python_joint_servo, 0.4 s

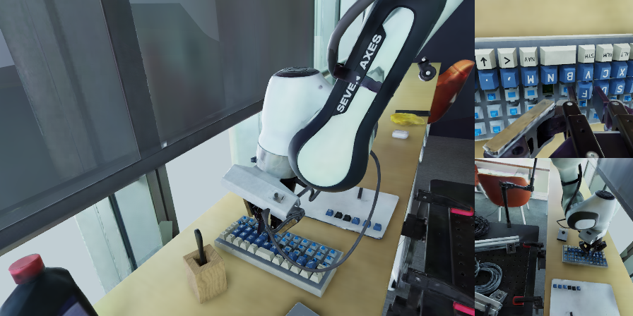R joints 23 42 -9 -116 11 170 99, 618 132 47, 22 -1 -98, 98 -4 22, 24. Camera 352 557 450, 56 -72 -41, -81 -57 -9
arm.servo_j([0.401, 0.737, -0.154, -2.027, 0.188, 2.964, 1.726])
arm.gripper.move(0.024)

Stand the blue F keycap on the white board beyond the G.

arm.servo_j([0.401, 0.746, -0.152, -2.023, 0.190, 2.977, 1.727])
